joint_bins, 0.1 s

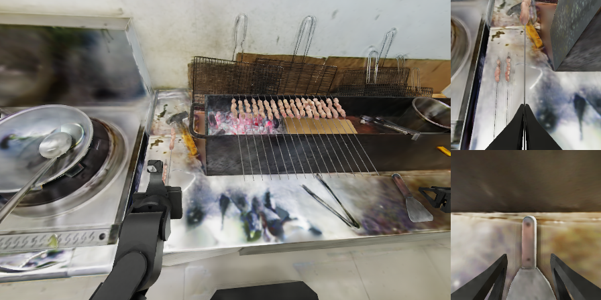R joints -9 39 -12 -63 -32 26 34, 468 -535 89, 77 1 -64, 1 -100 0, 50. L joints 18 -58 -31 105 57 28 -45, 464 383 202, 71 1 -70, -1 -100 -2, 2. Camera 277 270 667, 55 -9 -83, -7 -100 7

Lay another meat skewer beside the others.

128 128 128 128 128 128 128 128 123 130 128 124 128 124 134 1
